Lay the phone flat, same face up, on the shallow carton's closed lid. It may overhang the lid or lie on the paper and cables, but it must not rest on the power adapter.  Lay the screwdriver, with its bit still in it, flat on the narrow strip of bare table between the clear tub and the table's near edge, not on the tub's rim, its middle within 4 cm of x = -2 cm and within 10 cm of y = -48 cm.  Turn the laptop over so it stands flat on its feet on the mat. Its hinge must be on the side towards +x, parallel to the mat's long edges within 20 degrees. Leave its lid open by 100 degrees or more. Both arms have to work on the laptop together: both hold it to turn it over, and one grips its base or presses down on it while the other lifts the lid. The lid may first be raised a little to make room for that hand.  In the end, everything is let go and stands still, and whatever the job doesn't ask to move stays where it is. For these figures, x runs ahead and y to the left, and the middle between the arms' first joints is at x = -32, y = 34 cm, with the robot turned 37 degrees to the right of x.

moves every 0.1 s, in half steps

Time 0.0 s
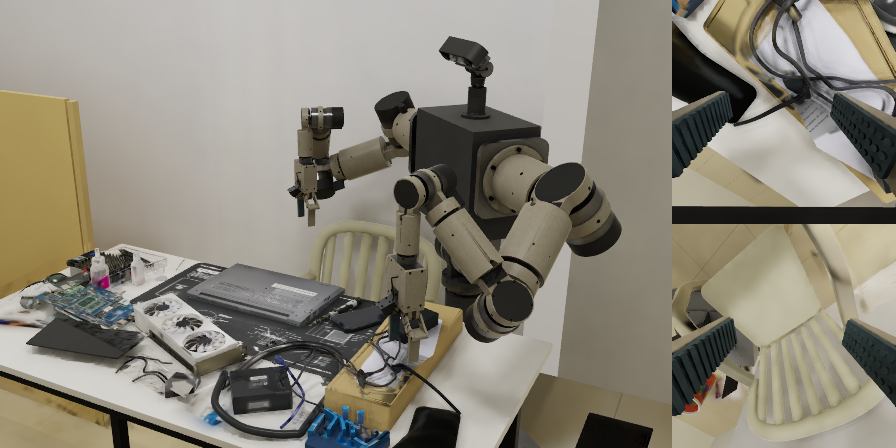C520 R476700792500600501461499592077e483665834 L529685574500600502466498594076e571649554

R498500487498498499500e498500493
R496502454492494499500e493502474
R491504407485486499500e487504448
R492504365481480499500e482504421
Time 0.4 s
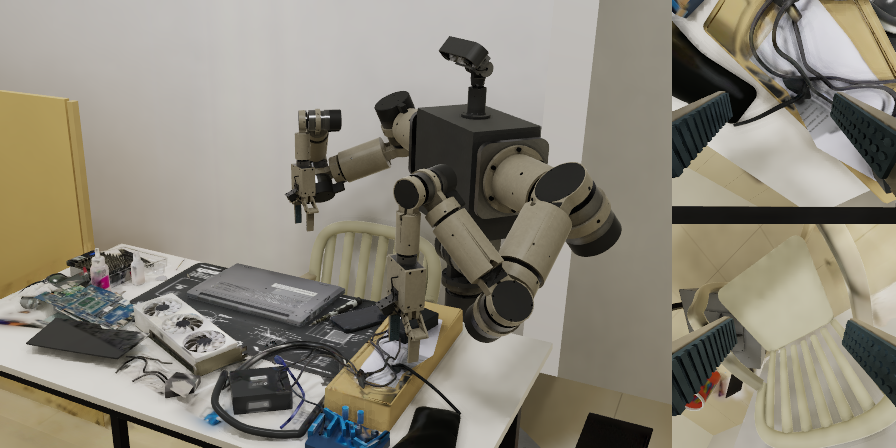C520 R474700777501600492455507589077e481665826 L529685574500600502466498594076e571649554

R496502330478474501500e483502400
R505496306475470504500e487498384
R513490290476468508500e497492373
R526484279476464513500e507486364
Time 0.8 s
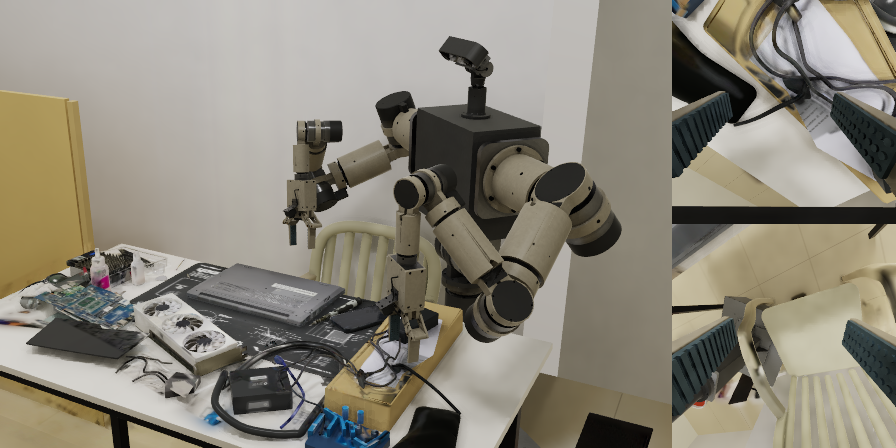C520 R476699733500597474435520574077e480664801 L529685574500600502466498594076e571649554

R539476278474462518500e520482365
R553470287475462523500e532478371
R562466303478462526500e542474379
R568464325480464527500e548472392
